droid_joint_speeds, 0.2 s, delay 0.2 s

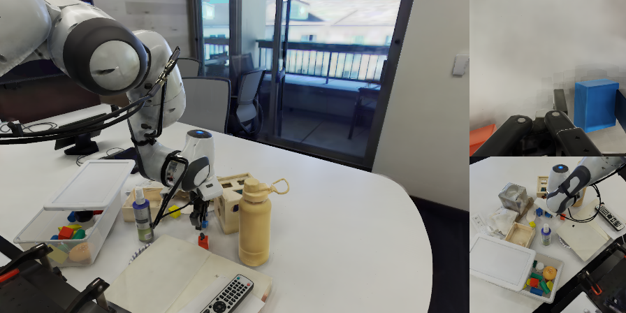R joints -23 62 15 -100 -22 163 76, 618 -48 25, 7 12 -99, 95 29 10, 42. Camera 7 -536 648, 78 45 -44, 50 -87 -1

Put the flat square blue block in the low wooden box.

[0.00, 0.00, 0.00, 0.01, 0.01, 0.00, -0.01, 0.52]
